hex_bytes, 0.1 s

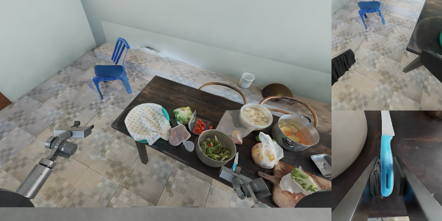R 419 989 328, 31 76 56, 88 0 -48, 18. L -528 863 572, 1 67 75, 100 2 -3, 96. Base. Camera 1028, 0 77 63, 100 0 0

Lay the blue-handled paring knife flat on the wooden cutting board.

81B85271A7FC7F5803FFF800800800800800800000800800800
